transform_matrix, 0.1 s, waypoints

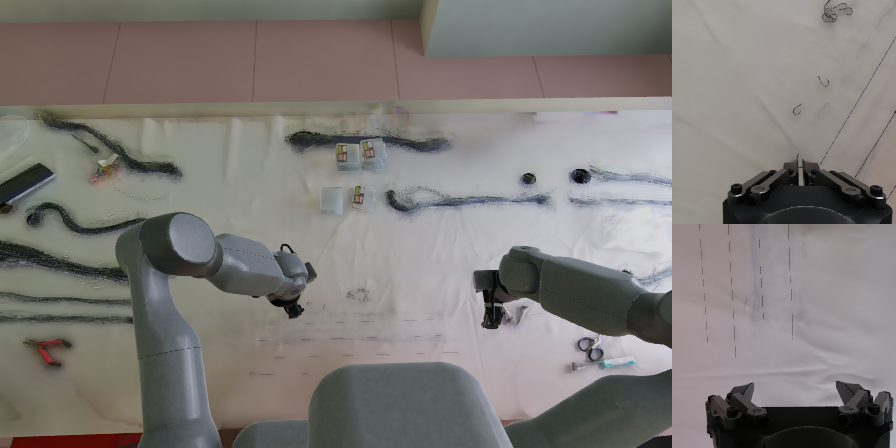R 363 -379 124, 0 -1 -100, 100 -1 0, 88. L 391 110 38, 0 -1 -100, -86 -50 0, 7. Camera 58 22 1312, 42 -3 -91, -3 -100 2
right matrix: 0.009 1.000 0.002 0.363 1.000 -0.009 -0.006 -0.379 -0.006 0.002 -1.000 0.124; gripper: 0.088
left matrix: 0.503 -0.865 0.002 0.391 -0.864 -0.503 -0.006 0.110 0.006 0.001 -1.000 0.038; gripper: 0.007

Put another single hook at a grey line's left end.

right matrix: 0.004 1.000 0.002 0.363 1.000 -0.004 0.002 -0.379 0.002 0.002 -1.000 0.124; gripper: 0.089
left matrix: 0.298 -0.955 -0.003 0.333 -0.955 -0.298 0.006 0.164 -0.007 0.001 -1.000 0.040; gripper: 0.000
